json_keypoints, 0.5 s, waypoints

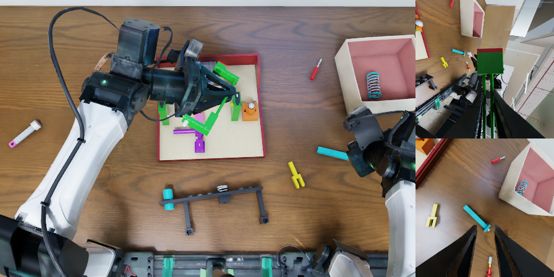R 273 -326 140, 54 -3 -84, 44 -84 31, 30. L 310 -13 319, 2 -95 -31, 19 -30 94, 16. Camera 24 27 900, 32 0 -95, 0 -100 0
{"right": {"points": [208.8, -323.0, 241.0, 262.3, -305.4, 132.2, 284.4, -347.1, 147.6]}, "left": {"points": [307.3, 101.5, 356.1, 313.2, -18.0, 335.9, 306.4, -7.4, 302.6]}}

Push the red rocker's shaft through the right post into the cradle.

{"right": {"points": [211.3, -383.1, 203.5, 187.1, -393.2, 83.8, 202.6, -439.2, 94.9]}, "left": {"points": [307.2, 101.5, 356.2, 311.7, -15.6, 328.8, 307.8, -9.7, 310.0]}}
